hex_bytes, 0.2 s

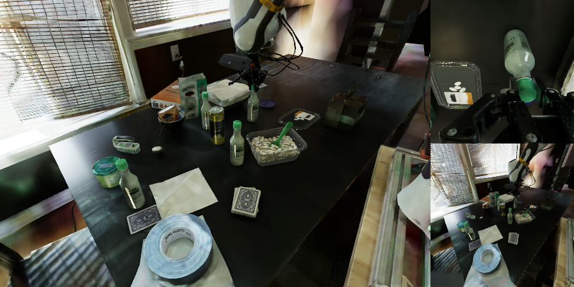R 141 362 872, 19 96 20, -71 -1 71, 26. Camera 520, -3 59 81, 100 5 0

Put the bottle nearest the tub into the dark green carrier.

75C7E75E180E7FF820FF5
